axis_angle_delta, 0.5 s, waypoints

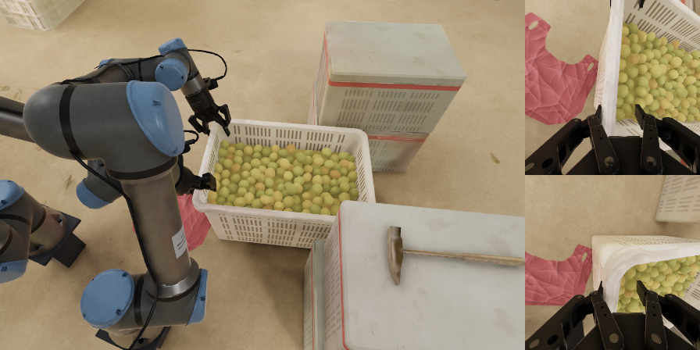R 557 -63 279, -3 -47 -88, 51 -76 39, 56. L 357 -167 289, 46 -12 -88, 52 -76 38, 56. Camera 42 -585 1073, 48 32 -82, 56 -83 0

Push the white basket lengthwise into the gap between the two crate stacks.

right position: -0.1 0.5 0.2; rotation: -0.01 -0.99 0.17 0.3; gripper: 5.6
left position: -0.1 0.4 -0.1; gripper: 5.6
